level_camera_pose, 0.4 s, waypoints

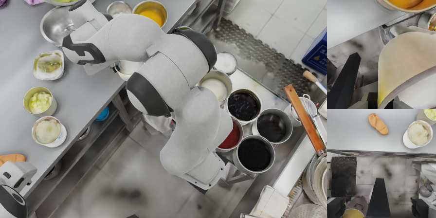R -441 949 20, 1 100 1, 59 -1 81, 78. L -181 1063 486, 32 87 -38, 87 -11 49, 6. Camera 1306, 0 96 29, 100 0 0
R390737255501600501559499581078 L455766371532587462587489549006

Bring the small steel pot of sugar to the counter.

L423771367537586465578492562000
